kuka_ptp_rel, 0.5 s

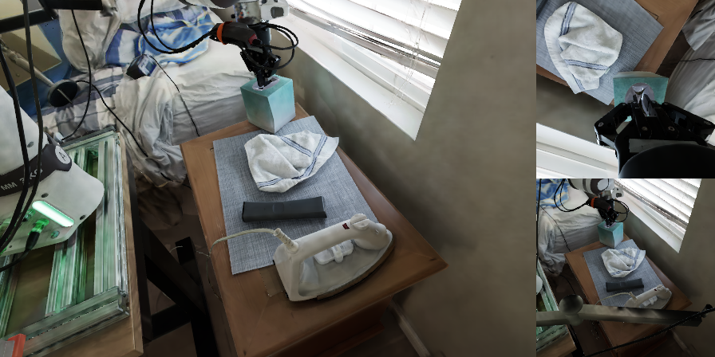R joints 27 31 -4 -122 1 152 -1, 517 218 135, -2 -2 -100, -42 91 -1, 20. Camera 295 -491 542, 16 65 -74, 91 -38 -14

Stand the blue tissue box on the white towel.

PTP_REL {A1 0.05, A2 2.28, A3 0.05, A4 0.71, A5 -0.09, A6 1.53, A7 0.10}
GRIP(19.5)
